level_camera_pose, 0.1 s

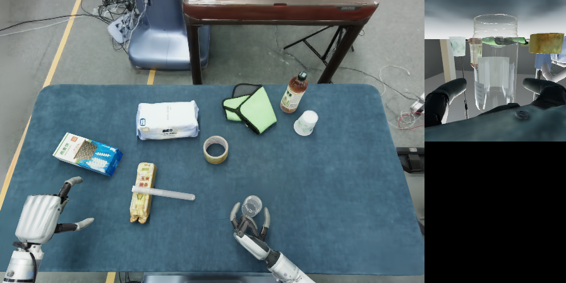R 113 813 130, 18 16 97, -98 0 18, 75, tips -5 83 138, -10 147 145, -19 82 91, -37 86 78, -52 84 64. L -362 681 130, 39 78 49, -23 -44 87, 94, tips -39 68 141, -41 151 157, -7 82 92, 3 93 75, 22 93 73. Camera 895, -1 91 40, 100 1 0
R528703283518516597402500518075t500500500i500500500m500500500r500500500l500500500 L410670282539578549477456587094t500500500i500500500m500500500r500500500l500500500

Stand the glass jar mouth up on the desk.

R528703283518516597402500518039t501508494i499492500
